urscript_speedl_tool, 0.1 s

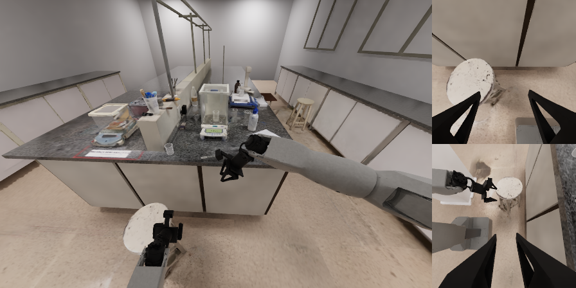R 30 479 375, -61 79 -10, -1 11 99, 36. L -236 755 277, -7 70 71, 100 10 0, 89. Base. Camera 611, 0 61 79, 100 0 0

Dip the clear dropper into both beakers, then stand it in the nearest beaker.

speedl(in_tool([0.000, 0.000, 0.000, 0.00, 0.00, 0.00]), a=5) # right
rq_move(155) # right
speedl(in_tool([0.000, 0.000, 0.000, 0.00, 0.00, 0.00]), a=5) # left
rq_move(2) # left
set_base([0.048, -0.005, 0.04])
